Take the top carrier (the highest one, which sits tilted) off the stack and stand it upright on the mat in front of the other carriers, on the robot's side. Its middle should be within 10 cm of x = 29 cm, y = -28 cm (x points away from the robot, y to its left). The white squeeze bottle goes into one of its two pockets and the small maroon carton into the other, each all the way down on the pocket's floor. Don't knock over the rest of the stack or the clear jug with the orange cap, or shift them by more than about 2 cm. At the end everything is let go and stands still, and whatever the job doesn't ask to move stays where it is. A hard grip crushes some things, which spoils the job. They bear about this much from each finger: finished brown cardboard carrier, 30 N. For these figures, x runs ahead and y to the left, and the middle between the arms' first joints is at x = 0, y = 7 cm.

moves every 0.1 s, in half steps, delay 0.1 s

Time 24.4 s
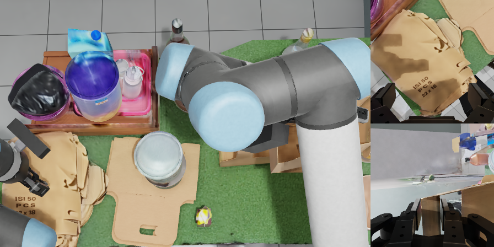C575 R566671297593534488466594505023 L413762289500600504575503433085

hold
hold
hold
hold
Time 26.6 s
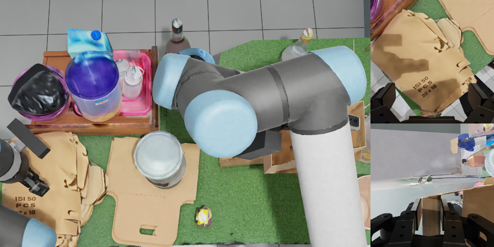C575 R564680294594533487467594504023 L413762289500600504575503433085

R483604458
R486614448499500496500
R488618441500500493500
R493618435501500492500
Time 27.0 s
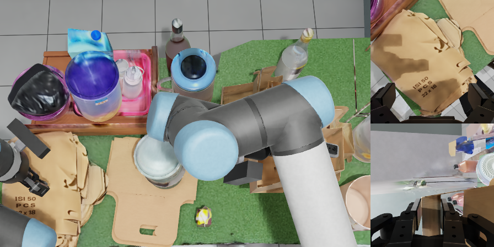C575 R561700286595529487471596503023 L413762289500600504575503433085

R497614434500500493500
R501604436501500494500
R503588442
R503568455502500496500
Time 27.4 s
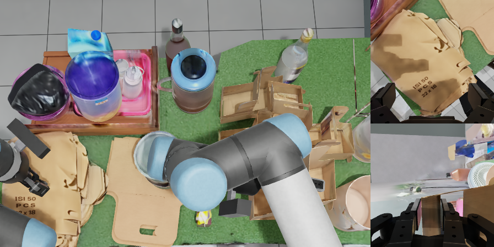C575 R561719274596525487475597503023 L413762289500600504575503433085

R503542470
R500518487
R499504496
hold
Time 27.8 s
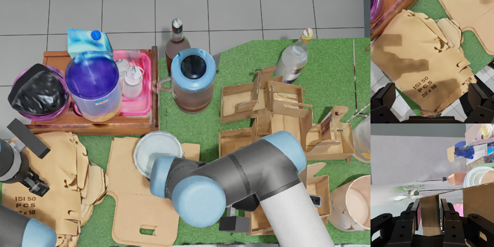C575 R562724270596525487476597504023 L413762289500600504575503433085

hold
hold
hold
hold
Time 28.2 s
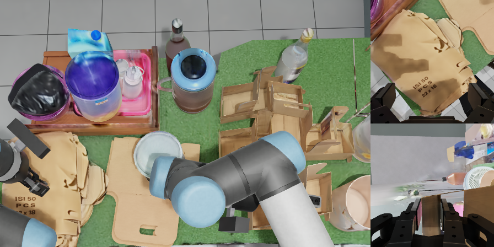C575 R562724270596525487476597504023 L413762289500600504575503433085

R498512504
R495548516
R490598530
R488644537
